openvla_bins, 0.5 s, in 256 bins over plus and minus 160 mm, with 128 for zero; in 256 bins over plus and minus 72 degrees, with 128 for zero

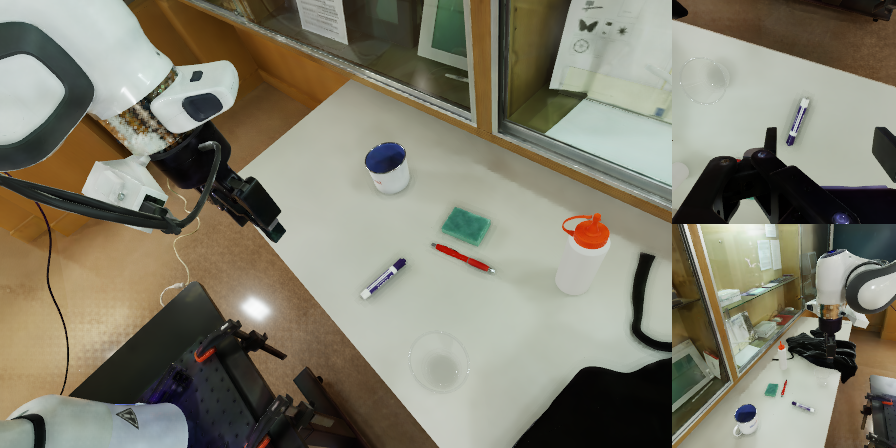R -102 4 486, 40 60 69, -72 -26 65, 72. Camera 700, -34 -53 -77

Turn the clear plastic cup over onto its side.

206 185 165 86 117 123 150
